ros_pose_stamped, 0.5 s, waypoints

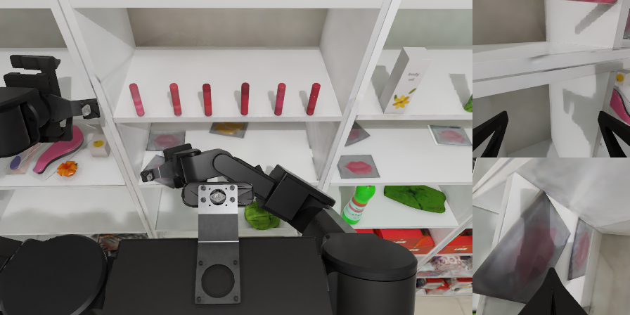R 414 141 27, 59 47 -66, 66 20 73, 0. L 338 294 338, 93 -3 -36, -36 3 -93, 99. Camera -144 -15 715, 65 -2 -76, -2 -100 1
right_pose: {position: {x: 0.4138, y: 0.1414, z: 0.0268}, orientation: {x: 0.496, y: 0.764, z: 0.390, w: 0.131}}
right_gripper: {position: 0.0000}
left_pose: {position: {x: 0.3376, y: 0.2940, z: 0.3382}, orientation: {x: -0.569, y: 0.595, z: -0.403, w: 0.398}}
left_gripper: {position: 0.0995}

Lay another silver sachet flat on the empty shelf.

right_pose: {position: {x: 0.4151, y: 0.1416, z: 0.0092}, orientation: {x: 0.496, y: 0.764, z: 0.391, w: 0.129}}
left_gripper: {position: 0.0993}
